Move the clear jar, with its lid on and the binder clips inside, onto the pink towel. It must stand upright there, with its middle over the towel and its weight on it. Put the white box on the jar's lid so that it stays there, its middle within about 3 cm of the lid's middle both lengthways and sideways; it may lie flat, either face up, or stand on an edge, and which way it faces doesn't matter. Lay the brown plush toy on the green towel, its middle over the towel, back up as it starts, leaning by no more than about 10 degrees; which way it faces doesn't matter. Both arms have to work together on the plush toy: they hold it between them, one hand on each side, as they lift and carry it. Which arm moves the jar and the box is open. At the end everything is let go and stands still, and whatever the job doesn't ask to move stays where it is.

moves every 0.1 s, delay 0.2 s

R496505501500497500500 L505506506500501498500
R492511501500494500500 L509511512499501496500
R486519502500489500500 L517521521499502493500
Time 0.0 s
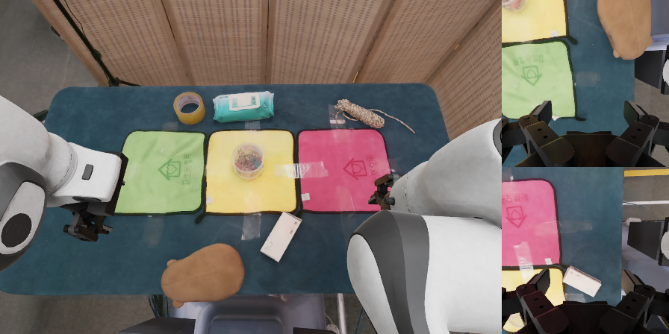C568 R553635276502600500492500400085e542550158 L428635289501600500490500401085e418549173

R481528502499484500500 L523530528497503490500
R478534502499483501500 L525535532496503488500
R477537502498482501500 L526538534495503488500
R477537502498481501500 L526537537495504488500
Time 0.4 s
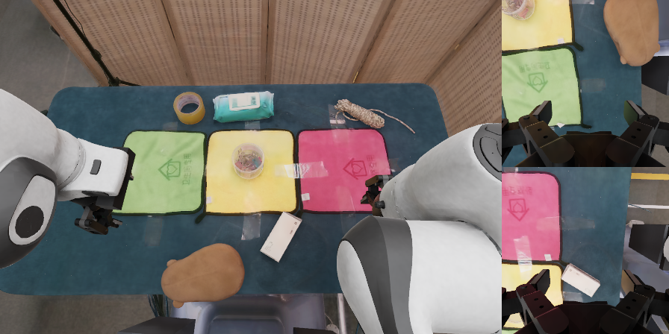C568 R550639277502600501503501400085e544549159 L433640294508600500488501401085e417546179

R476537503498481501500 L526536538496504488500
R481529502498485501500 L520527531496503491500
R481530502498485501500 L520527530497503491500
R480530502498484501500 L521527531497503490500
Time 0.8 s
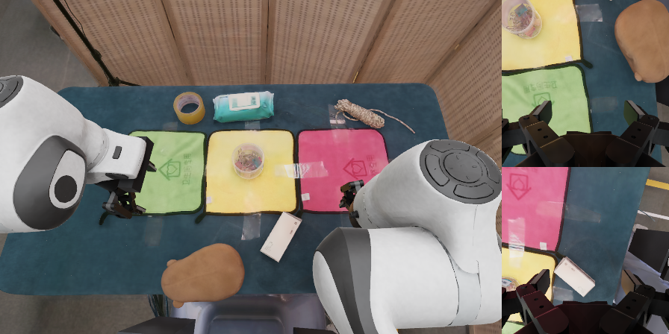C568 R544648278502600501520501402085e546548163 L441650303518598497485499401085e417543194

R478533502499482501500 L524530534497503489500
R482529501498486501500 L519526529497502491500
R481531501498486501500 L519529531497503491500
R480532501498484501500 L521530533498503491500
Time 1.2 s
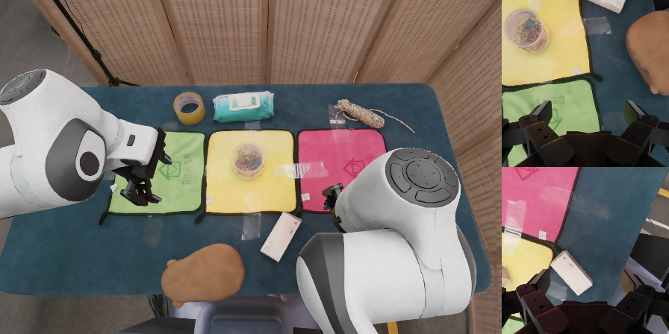C568 R539654279502600502534501406085e547546168 L447656310527596494482499402085e419542208

R478534502498482502500 L523532535498503490500
R481529500498486501500 L518528530498502492500
R481530500498486501500 L519530531498503492500
R480531500498485501500 L520531533498503491500
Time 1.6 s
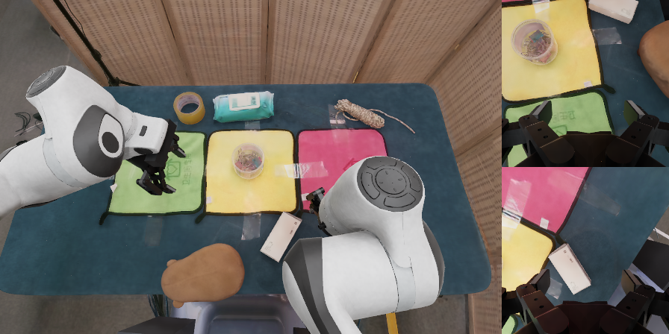C568 R534661280502600502547501412085e548544174 L453663317535593491480498402085e422543221

R478534501498483502500 L523533536498503489500
R481530500498486502500 L519528529498502492500
R481531500498486501500 L520530529498503491500
R480532500498484501500 L523530530497503490500
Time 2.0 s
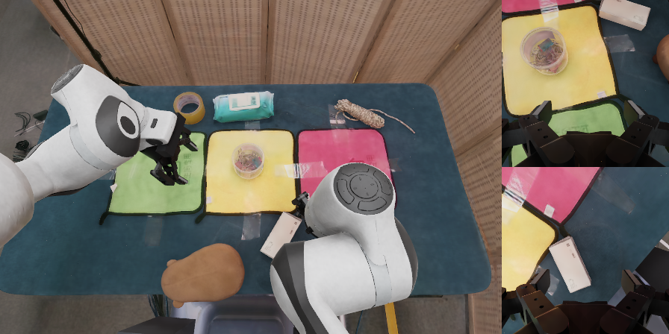C568 R529668281502600502559501419085e547543181 L458671325543590489478499403085e426547234

R477534500498483501500 L527531532497504488500
R481530499497486501500 L522526527497503491500
R482530499497487501500 L521527528497503491500
R484527500498487501500 L519525526498503491500
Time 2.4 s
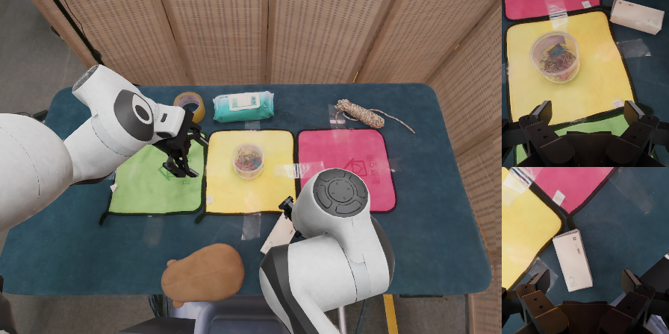C568 R524675282501600502569500428085e546542189 L464678332550586487475499403085e429552245

R484525501498488501500 L518522525498503490500
R485523501498489501500 L516520522498502491500
R486520501498490501500 L514517519498502492500
R489516502498493501500 L511513515499501493500
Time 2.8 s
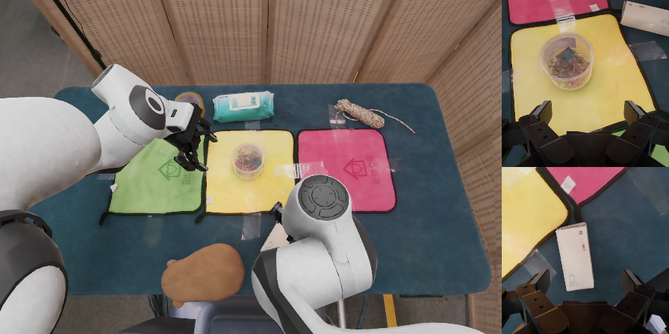C568 R521680282501600502576500435085e545541195 L468684338554583484473499404085e431558254

R490514503498494501500 L510510512499501494500
R491512503498494501500 L509508510499501494500
R491512502498494501500 L509507509499501494500
R490512502498495501500 L509508509499501494500
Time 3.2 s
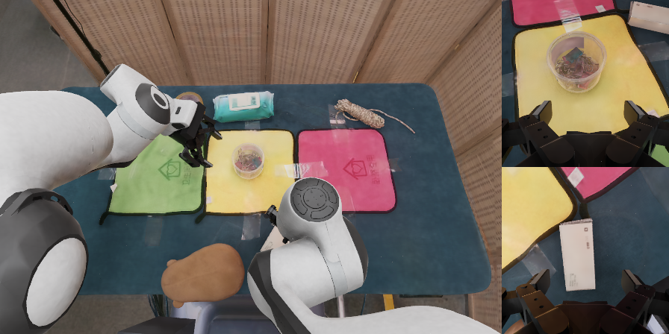C568 R519683282501600501580500440085e543542200 L471688342557581483472499404085e431562259

R490513502499495501500 L508509509499501494500
R490513502499495501500 L508509510499501494500
R492511501498496501500 L507508508499501495500
R494510501498497501500 L506506506499500495500
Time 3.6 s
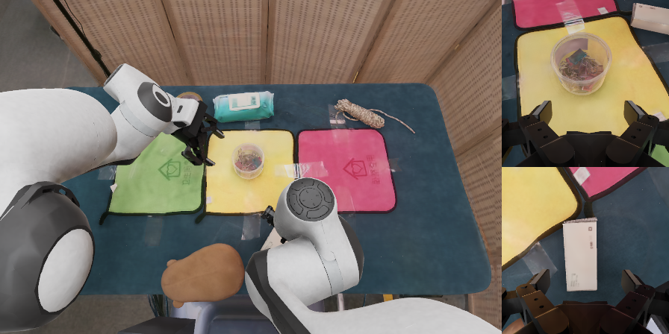C568 R517685282501600502582500443085e543542202 L472689343559579482471500404085e431564261

R495508501498498501500 L505504504499500496500
R495507501 L505503503499500496500
R495507501 L504502502500500496500
R495507501 L504502502500500496500
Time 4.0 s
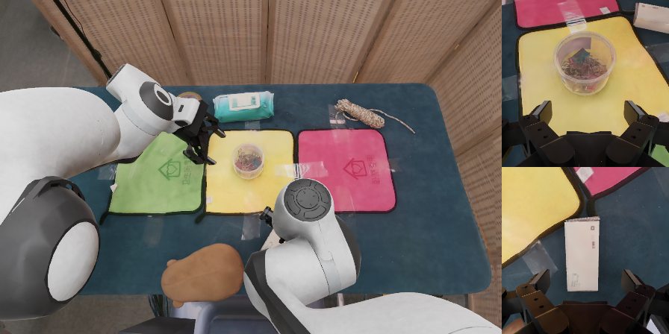C568 R517685282501600501583500444085e542542203 L473690344559579482471499404085e431566263

R496506501 L503503502
R497505501 L501503501
R499503501 L501502501
hold
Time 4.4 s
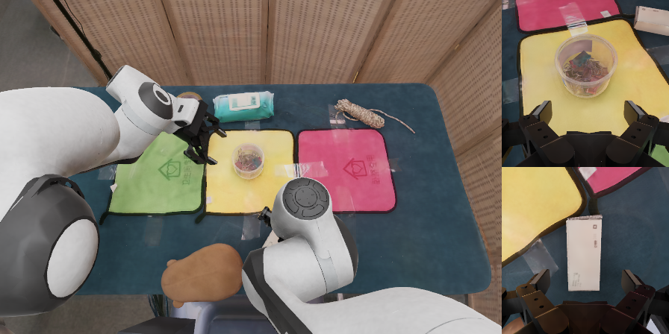C568 R516687282500600500584500445085e542542205 L474690345562577482471500404085e431566264

hold
R501498500
R501498500
R501498499
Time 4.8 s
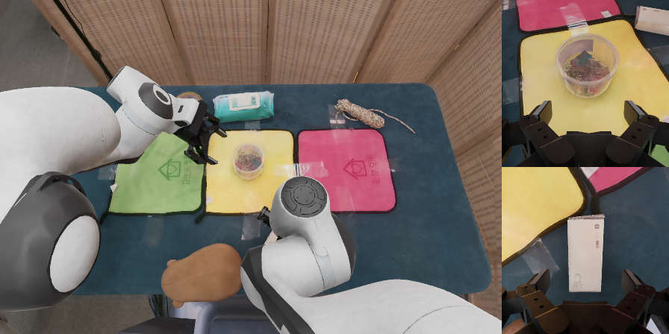C568 R515688282500600499584499446085e541542206 L474691345562576482471500404085e431567264

R501498499
R501498499
R501498499
R501498499
R501498499
R501498499
R500498499
R500498499
R500498499
R501498499
R501499498
R501500498
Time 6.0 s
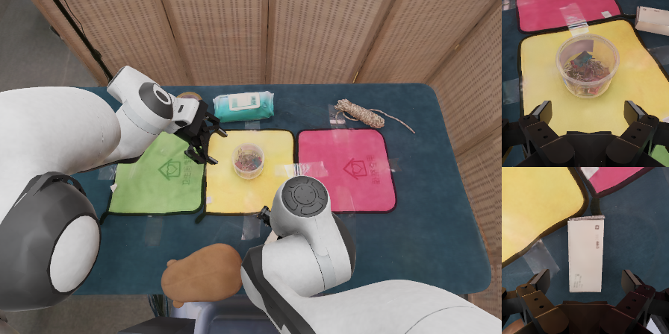C568 R515687283500600500584500445085e541542206 L474691345562576482471500404085e431567264

R501500497
R501501497
R501501497
R501500498
hold
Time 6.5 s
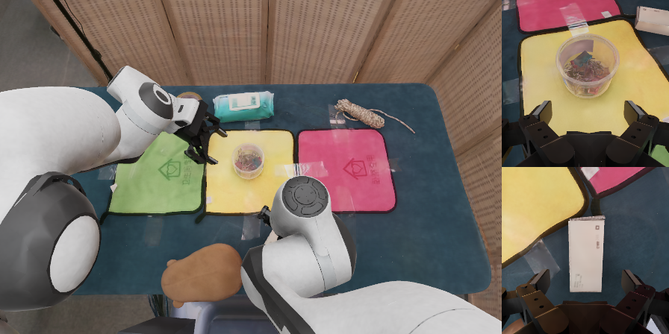C568 R515687283500600500584500445085e541542206 L474691345562576482471500404085e431567264

hold
hold
hold
hold
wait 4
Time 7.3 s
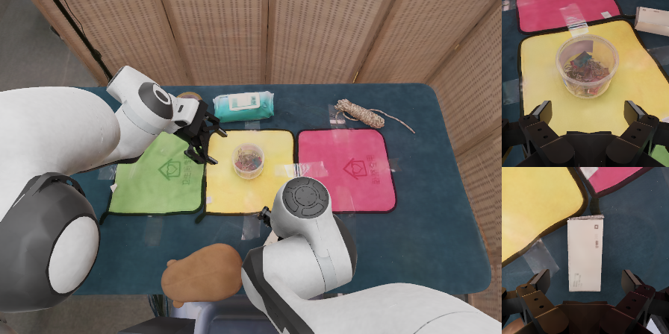C568 R516687282500600500584500445085e541542206 L474690345562576482471500404085e431567264

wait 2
R500507501 L505508499
R500514501 L510515498
R500526502 L518527497
R499534503 L522535497
R499539504 L523539499
R499541505 L523534500
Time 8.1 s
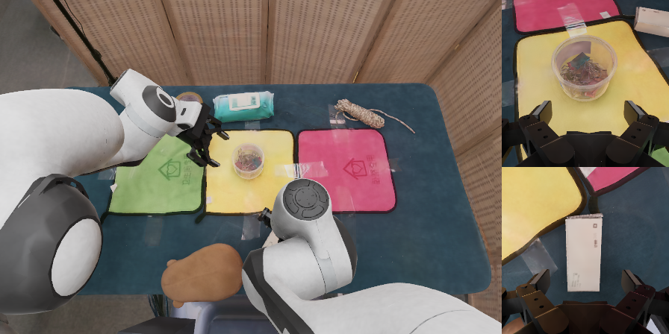C568 R516689282500600500584500445085e541543208 L477693343562577481472500404085e432567264

R499539506 L521525501
R499534507 L518517504
R498529508 L516511505
R498523509 L513509506
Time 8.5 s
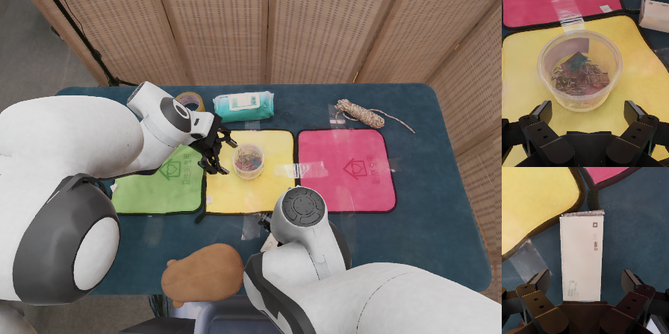C568 R516698280500600499584500445085e538545216 L483700340561577481471499404085e435570266

R498520510 L511509506
R497519511 L510509506
R497520511 L510509505
R497521511 L511509505
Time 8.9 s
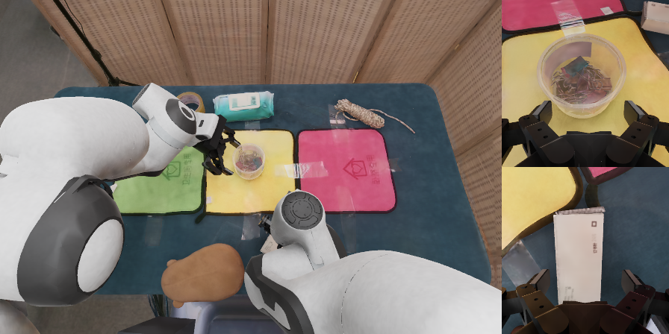C568 R516702280500600499584500445085e537546221 L485700340561577481471499404085e436570266

R497520510 L510509505
R497517510 L509509505
R497515510 L507509505
R497512510 L506509505
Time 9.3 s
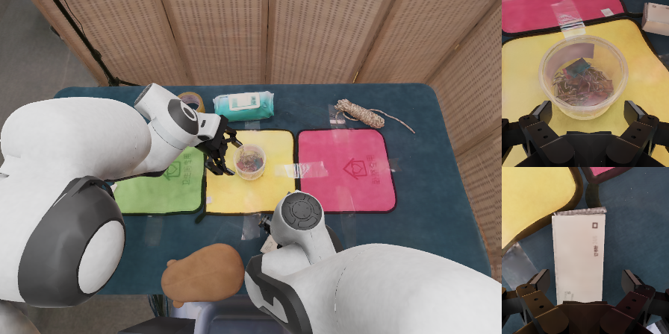C568 R516704280500600499583500445085e536547223 L486700340561577481471500404085e436570266

R497511510 L505508505
R497511509 L503507505
R498511507 L502504506
R499510504 L500501506
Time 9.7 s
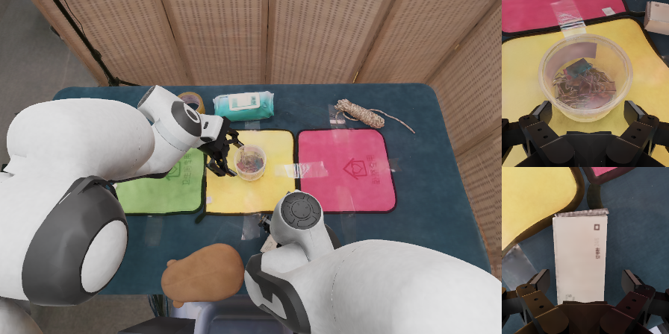C568 R516705282499600500584500445085e536548225 L488702339561577481471500404085e436571267

R500507502 L499499505
R500503501 L499497503
L500497500
R500496500 L501498499
